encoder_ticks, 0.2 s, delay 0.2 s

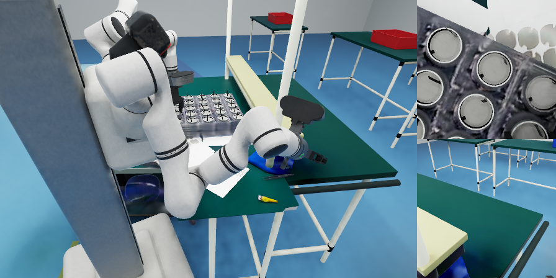R joints 12 115 -44 -115 -130 -93 147, 426 -314 204, 77 24 -58, 30 -95 0, 62. L joints -35 -46 135 120 97 69 -150, 223 298 99, 0 -1 -100, -99 -11 0, 47. Camera -70 -654 629, 36 73 -58, 90 -44 0
2189,3356,1548,745,566,989,3723,62,1648,1523,3587,3408,3153,2836,338,47

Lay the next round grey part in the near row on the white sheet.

2189,3356,1548,745,566,989,3723,62,1539,1547,3540,3444,3056,2910,265,37
